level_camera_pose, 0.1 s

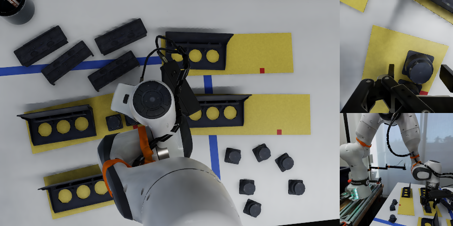R 6 936 53, -1 100 0, 47 1 -88, 70. Camera 966, 6 100 5, 100 -6 0
R501734263499600500547501412070

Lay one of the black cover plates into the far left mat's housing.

R496721266499600500547501412070
